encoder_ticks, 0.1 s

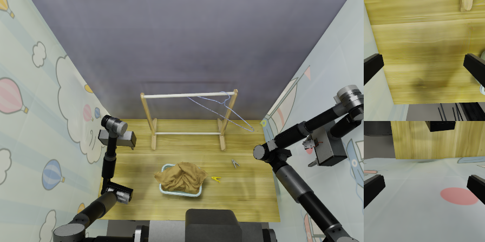R joints -27 107 116 -114 96 -150 10, 349 -409 467, -6 2 -100, 100 0 -6, 82. L joints -116 -92 107 -116 -9 142 -21, 446 376 213, -1 0 -100, -3 -100 0, 82. Camera 58 56 1307, 45 2 -89, 3 -100 -1
1739,3267,3370,756,3135,336,2166,82,731,996,3267,723,1951,3666,1808,82

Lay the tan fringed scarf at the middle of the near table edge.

1739,3267,3370,756,3135,336,2166,82,764,938,3344,694,1994,3699,1753,82
